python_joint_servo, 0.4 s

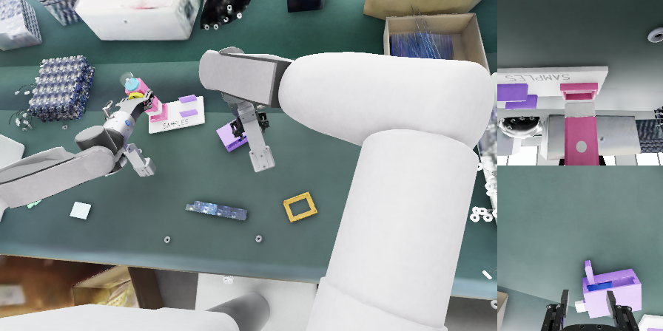R joints 97 18 -126 -74 -25 -44 37, 477 -68 77, 10 7 -99, -31 95 3, 48. L joints -65 50 96 -99 83 5 -56, 573 238 120, 85 15 -51, -17 99 0, 42. Camera 152 -204 737, 33 19 -92, 6 -98 -18
right.servo_j([1.691, 0.309, -2.198, -1.296, -0.445, -0.762, 0.652])
right.gripper.move(0.048)
left.servo_j([-1.136, 0.881, 1.684, -1.721, 1.452, 0.094, -0.985])
left.gripper.move(0.042)

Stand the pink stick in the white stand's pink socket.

right.servo_j([1.668, 0.339, -2.178, -1.364, -0.710, -0.802, 0.521])
left.gripper.move(0.029)
